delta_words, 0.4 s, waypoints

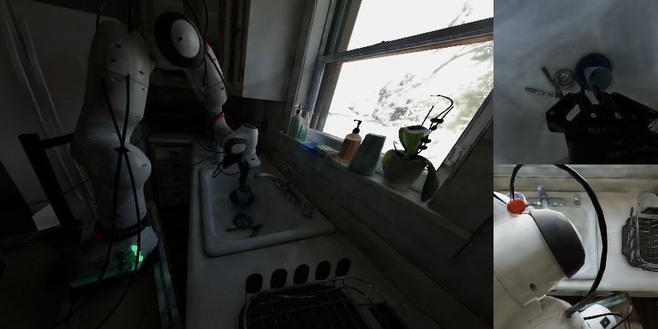R 31 477 762, 1 99 14, 21 -14 97, 28. Camera 498, 5 42 91, 99 -11 0

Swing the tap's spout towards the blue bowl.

R left 15 up 90 near 120 tipnear 3 ccw 10 tipleft 4 close 1
